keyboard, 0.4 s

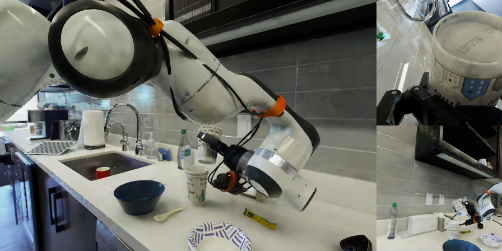R 60 115 679, -61 -29 73, -56 -50 -66, 77. Camera 358, 0 10 100, 100 1 0

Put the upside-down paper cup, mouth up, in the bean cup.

> a16 r8 w21 i17 e7 l10
